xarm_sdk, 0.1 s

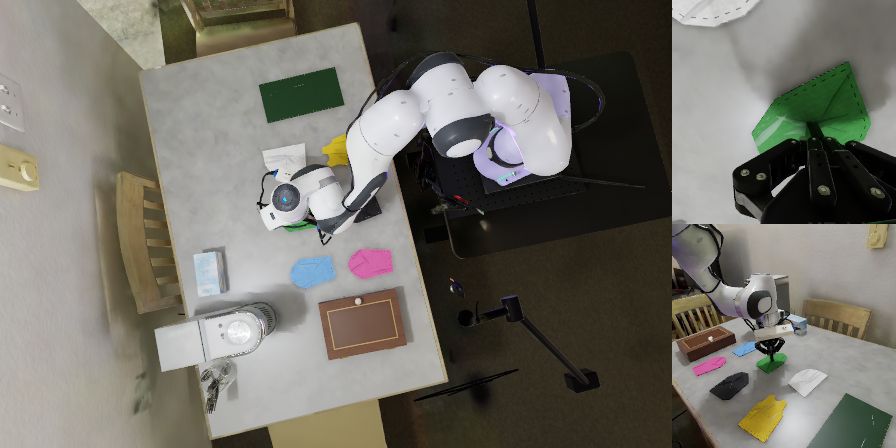R 651 33 21, 1 1 -100, -84 54 0, 1. Camera 574 223 1414, -2 -10 -99, -97 23 0
arm.set_servo_cartesian([651.3, 33.1, 20.8, -179.9, 0.5, -122.7])
arm.set_gripper_position(9)

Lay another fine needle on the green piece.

arm.set_servo_cartesian([649.2, 31.5, 22.0, -180.1, -0.1, -122.9])
arm.set_gripper_position(1)
